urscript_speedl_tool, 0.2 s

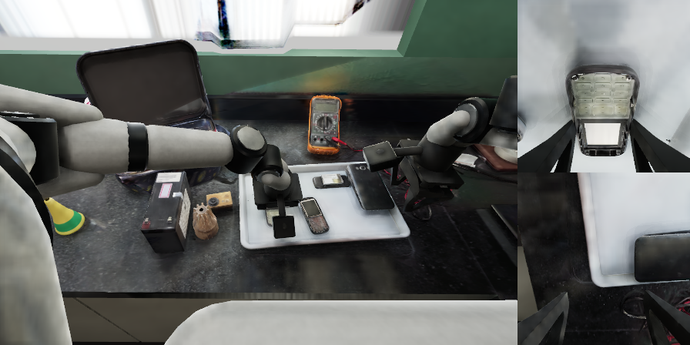R 279 379 310, -8 100 1, -1 -1 100, 61. L 40 505 376, -2 98 21, -99 1 -11, 45. Base. Camera 523, 0 72 69, 100 -1 0

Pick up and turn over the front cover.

speedl(in_tool([0.000, 0.000, 0.000, 0.00, 0.00, 0.00]), a=5) # right
rq_move(78) # right
speedl(in_tool([0.000, 0.000, 0.000, 0.00, 0.00, 0.00]), a=5) # left
rq_move(150) # left
set_base([0.000, 0.000, 0.00])
